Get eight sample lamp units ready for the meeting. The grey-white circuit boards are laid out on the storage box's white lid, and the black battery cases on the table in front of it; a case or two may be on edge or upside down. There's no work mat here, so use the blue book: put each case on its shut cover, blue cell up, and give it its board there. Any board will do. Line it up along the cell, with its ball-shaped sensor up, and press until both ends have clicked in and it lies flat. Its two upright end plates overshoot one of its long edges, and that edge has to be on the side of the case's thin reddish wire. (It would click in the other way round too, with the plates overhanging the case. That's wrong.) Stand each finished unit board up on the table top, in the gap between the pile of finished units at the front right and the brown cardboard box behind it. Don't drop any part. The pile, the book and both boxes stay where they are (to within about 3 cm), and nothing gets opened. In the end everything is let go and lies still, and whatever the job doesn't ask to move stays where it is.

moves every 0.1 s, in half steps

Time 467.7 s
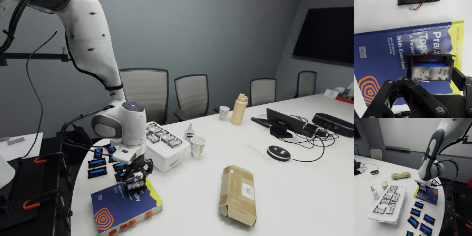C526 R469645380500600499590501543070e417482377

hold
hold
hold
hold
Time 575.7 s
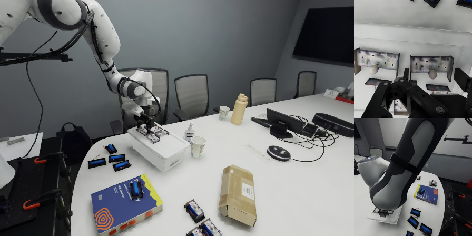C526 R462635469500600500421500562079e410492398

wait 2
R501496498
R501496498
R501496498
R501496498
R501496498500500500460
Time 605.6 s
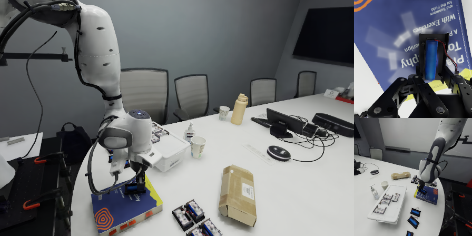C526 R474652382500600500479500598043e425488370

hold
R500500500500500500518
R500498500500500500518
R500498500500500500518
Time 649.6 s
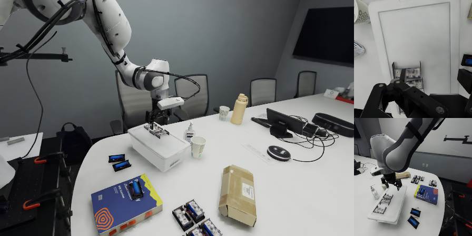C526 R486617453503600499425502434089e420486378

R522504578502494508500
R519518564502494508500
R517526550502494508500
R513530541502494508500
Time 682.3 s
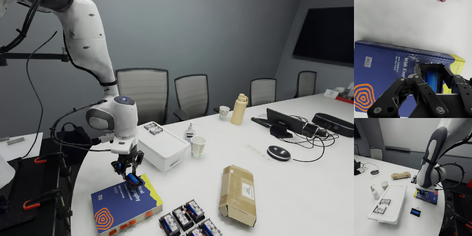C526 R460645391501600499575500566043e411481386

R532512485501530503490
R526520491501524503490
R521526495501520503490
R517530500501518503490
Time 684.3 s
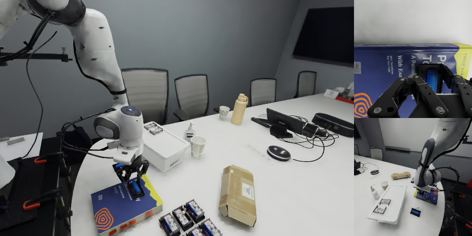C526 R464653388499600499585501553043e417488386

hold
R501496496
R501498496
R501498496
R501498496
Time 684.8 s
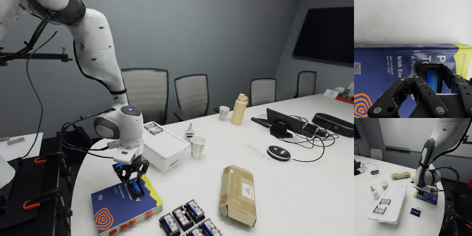C526 R464653388499600499585501553043e417488386

R501498496
R499498497
hold
hold
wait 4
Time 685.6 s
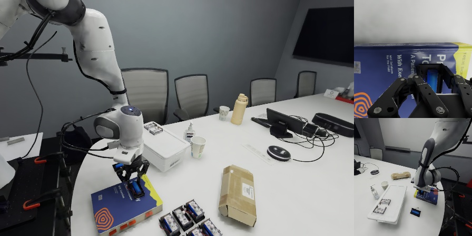C526 R465653388500600499585501553043e417488386

R497498498502500501518
R496498499502500501518
R497498501502500501518
R497496501502500501512
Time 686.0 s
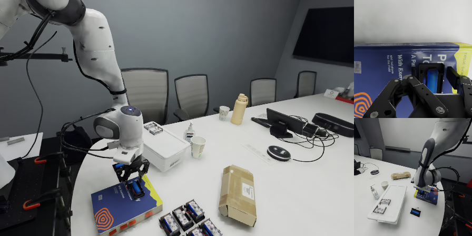C526 R464653388500600499585501553059e417488386

R499474502
R499450502
R500424510
R498406521502498501500
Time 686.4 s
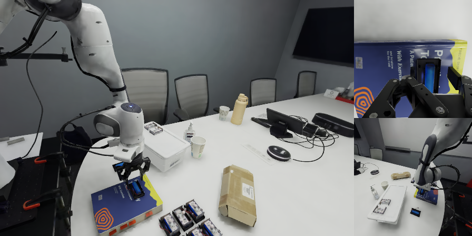C526 R466648388500600499585500552061e414485386

R494402540502494501500
R493406553501494503500
R495420564501492503500
R497432571501492503500
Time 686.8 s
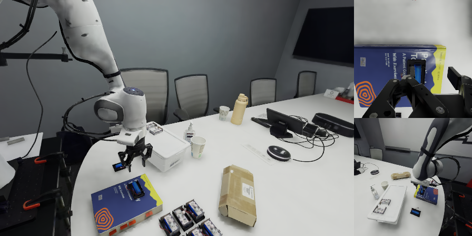C526 R467635396501600500584499555061e404477388

R503448577499492502500
R508460581498490503500
R514470585498490503528
R521476587499490502528
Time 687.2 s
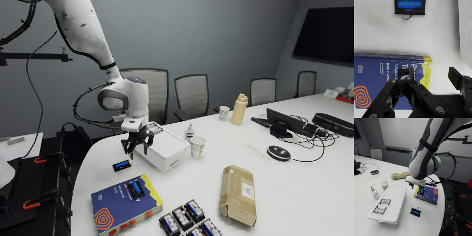C526 R467629408500600501581500559067e399474390

R525478587497490501525
R528480587497490501517
R529484588496490499508
R529488588494490501500
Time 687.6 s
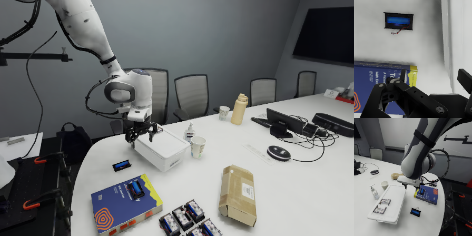C526 R469625421500600502578499562089e396474392

R529492588494490501500
R532496588493490500500
R534496589494488498500
R534498589494488498500
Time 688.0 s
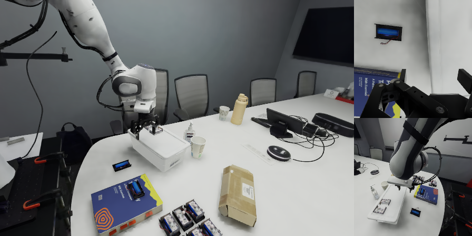C526 R471622435499600503575499566089e395477396

R534498589493488500500
R534496589493490500500
R533496590493490500500
R533498593494490498500
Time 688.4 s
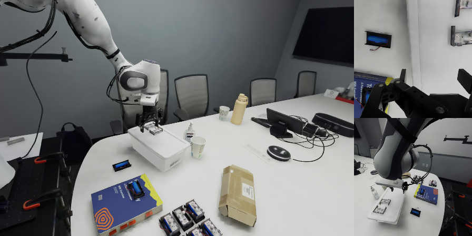C526 R474619447499600503572499570089e395480399

R532500595492490497500
R529502595492488497500
R529506592494488498500
R527512584494490498500
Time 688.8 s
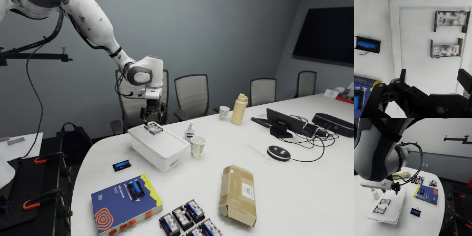C526 R476616460499600502568499573089e395484404

R525516570493492500500
R522526556493494500500
R518534544494494498500
R517538536496496499500
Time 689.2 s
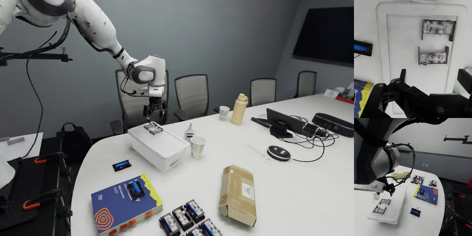C526 R478617468500600501566499575089e396489407

R512538528
R512534525
R510530521
R509530516
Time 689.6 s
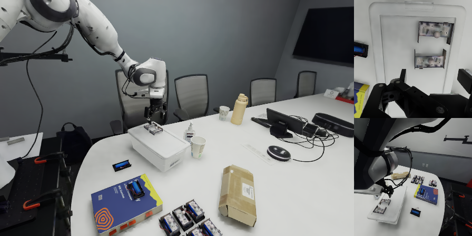C526 R479620471500600501565499576089e397493409

R508532513
R506530509
R506526509
R504520508
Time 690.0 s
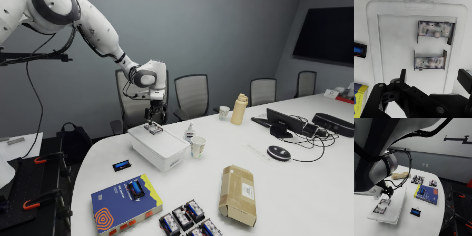C526 R479622471500600500565500576089e398495409

R503516509
R503514509
R503514509
R503514507
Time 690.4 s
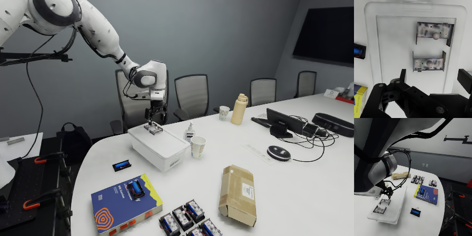C526 R479622471500600501565500576089e398495410

R505512503
R504506501
R502502501
hold
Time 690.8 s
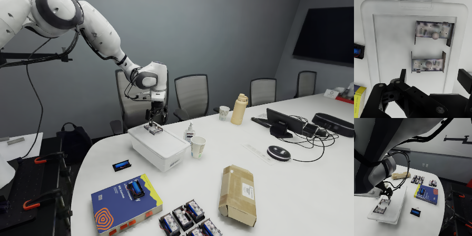C526 R480624472500600500565501576089e400497410

R498496499
R497496498
R497498498
R497498498
R497498498
R497498498
R497498498
R497498498
R503516499
R508532503
R511534502
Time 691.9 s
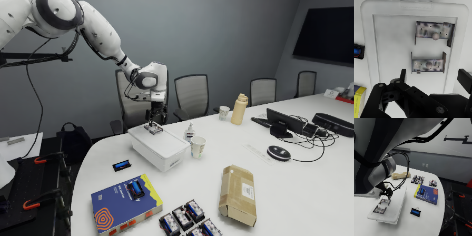C526 R480625472499600499565501576089e400498410

R512542503
R514542507
R515540510
R515536513
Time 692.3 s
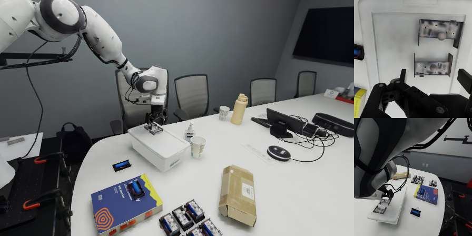C526 R480630471498600498565503576089e401501411

R514534515
R514532515
R514528515
R514520512
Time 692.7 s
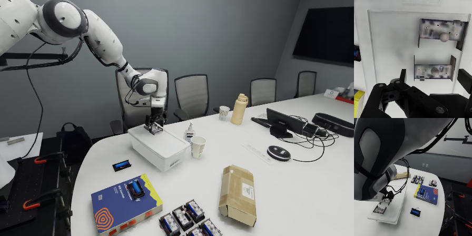C526 R480633471498600498565503576089e402503412

R512512511
R509508508
R507506507
R505506506
R505506506
R505506506
R505506506
R505506506
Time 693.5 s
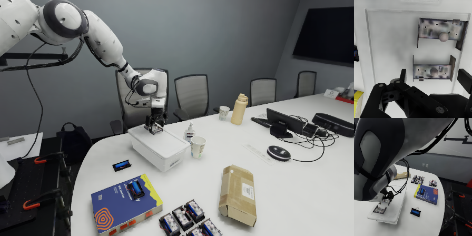C526 R480633471499600498565502576089e402503412

R504506505
R501506503
R501506503
hold
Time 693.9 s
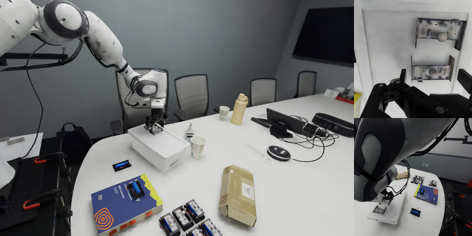C526 R481634472500600499566501575089e402503412

hold
hold
hold
hold
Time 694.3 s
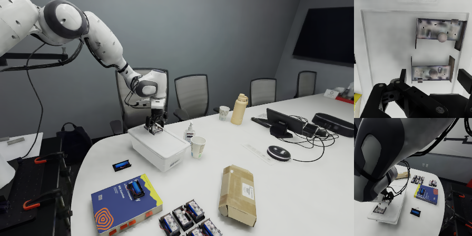C526 R480635472500600500566501575089e402503412

R500498500500496500460
R500498500500498500460
R500498500500498500460
R500498500500500500460
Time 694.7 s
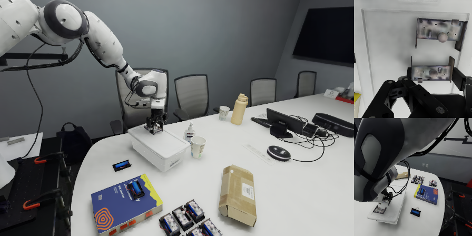C526 R480634472500600500565501576070e402503412

R501474496500498500460
R500452490500496500460
R496442463500486500460
R491438436497476501490
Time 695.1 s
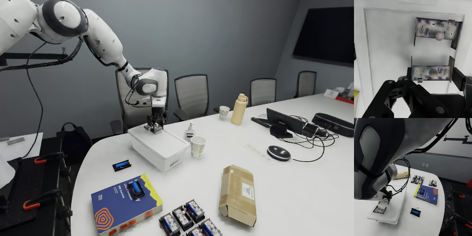C526 R481631471500600501562499579070e402501411

R484448407497470501490
R480460392497464501490
R477470382496462499490
R471476383496460499490
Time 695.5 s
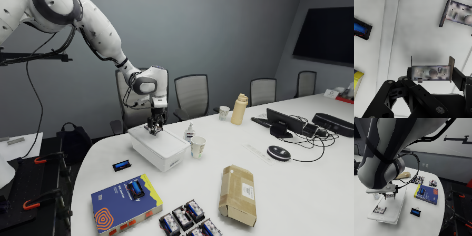C526 R482627458500600501548500588070e402493406

R466480387497460501490
R465480391497460501490
R467480393497460501490
R470478392497458501490
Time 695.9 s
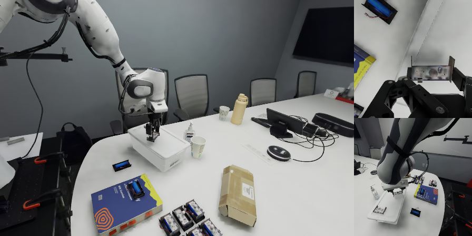C526 R480628443500600500530500595070e402486400

R470478395500458500490
R470478395500458500490
R470478395500460500490
R472478396498460499490
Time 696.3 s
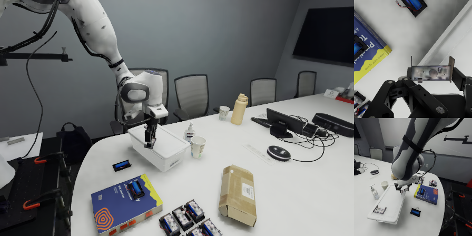C526 R478628429500600500511500599070e404480392

R472478399498458499490
R472478399500458500490
R474480400500458500490
R474480400500458500490
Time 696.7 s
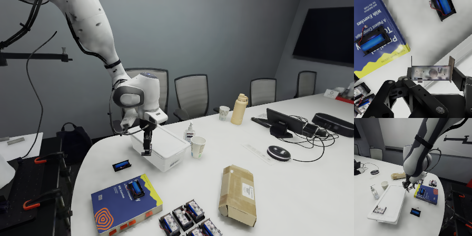C526 R476627414499600500491500600070e405476385

R476480401500460500490
R476480401500460500490
R476482404498460499490
R477486402498458499490
